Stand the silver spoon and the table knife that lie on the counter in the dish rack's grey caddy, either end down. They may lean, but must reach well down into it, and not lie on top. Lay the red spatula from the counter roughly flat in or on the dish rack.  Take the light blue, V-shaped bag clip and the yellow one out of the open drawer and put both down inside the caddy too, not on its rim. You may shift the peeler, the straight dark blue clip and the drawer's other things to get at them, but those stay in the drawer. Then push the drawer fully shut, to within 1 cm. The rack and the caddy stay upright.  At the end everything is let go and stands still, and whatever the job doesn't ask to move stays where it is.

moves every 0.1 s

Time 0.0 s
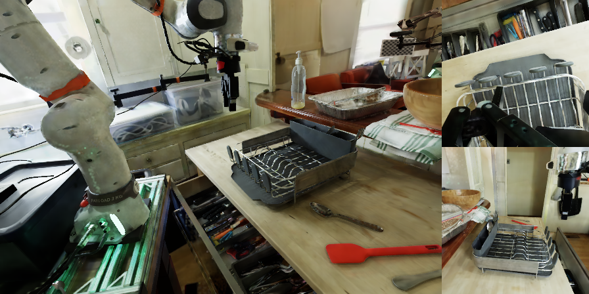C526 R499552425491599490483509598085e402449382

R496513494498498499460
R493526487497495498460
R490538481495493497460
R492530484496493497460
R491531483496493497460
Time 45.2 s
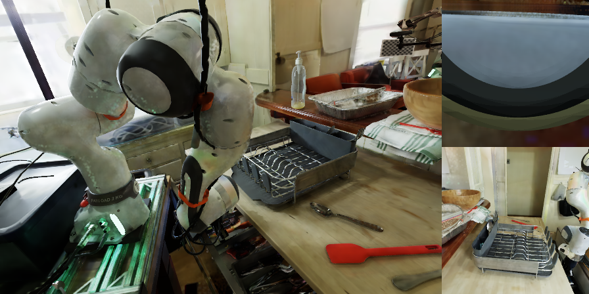C526 R479667396509599505454500589000e479503345

R514505512
R511505510499498502500
R508505507499498502500
R503498504499498502500
R500492502499498503500
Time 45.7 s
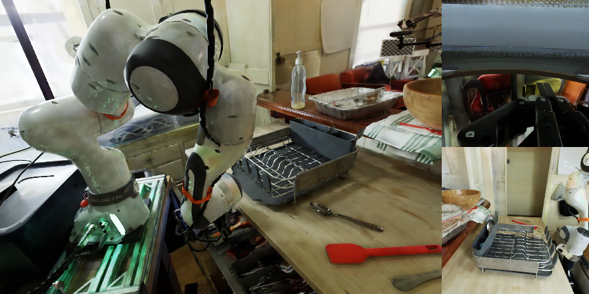C526 R482667398509599504454500589000e480503347

R497488501497498507500
R495484500495498511500e504476537
R497485498496517509500
R502486498497536505500
R502488498498552503500
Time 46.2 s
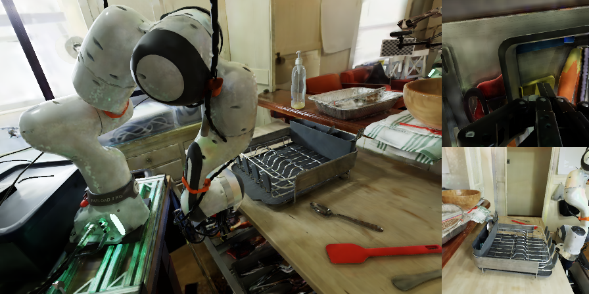C526 R481665399501600501474499597000e481501349

R499490496499561502500
R495492495499565502534
R492494497500567502534
R491496499500567503532
R490498501501567503523
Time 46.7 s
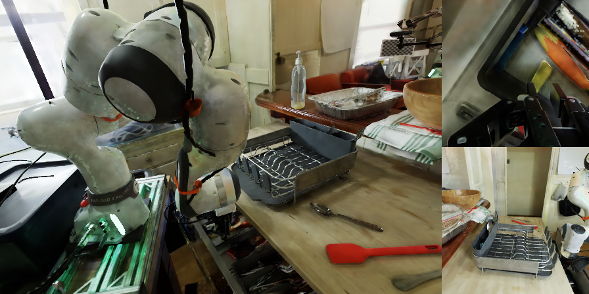C526 R483663398503600500553498585024e475503338

R491498502500548503514e484514468
R490498502500528503506e489510479
R490498502500513503500
R490498502500506503500
R491498501499503503500
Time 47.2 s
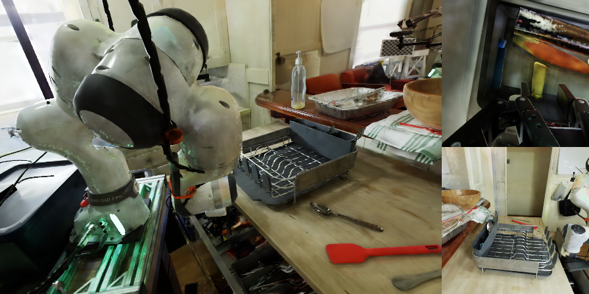C526 R482663398502600501577498564034e472507330

R492497501499502503500
R493497501
R496498500
R498498499
R500499498
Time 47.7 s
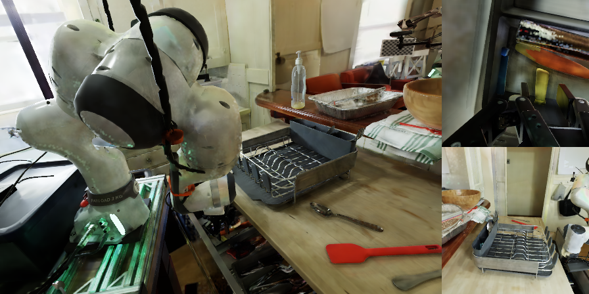C526 R480663399500600501579500562034e472507330

R501499498
R501499498
R501499498
R501499498
R501499498
hold
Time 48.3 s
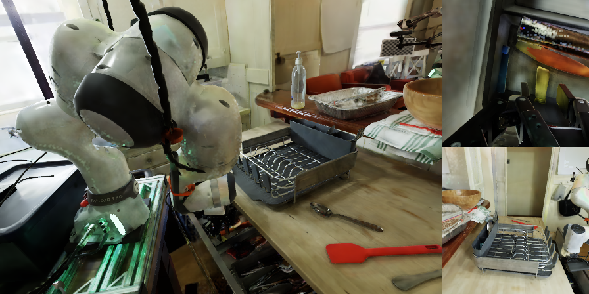C526 R481663398500600500578500563034e472506330

hold
hold
hold
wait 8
R501506502
R502510504
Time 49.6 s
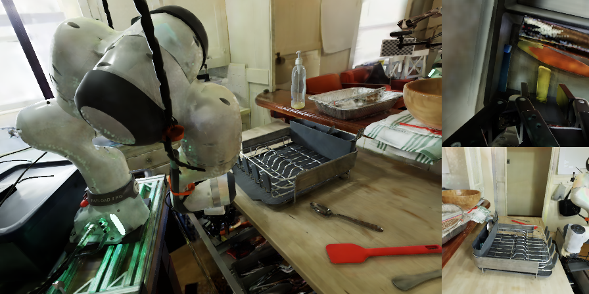C526 R480663398499600499578501563034e472506331

R503512504500501500500
R504515505e501522491
R504517506e499526488
R503518506
R503518506
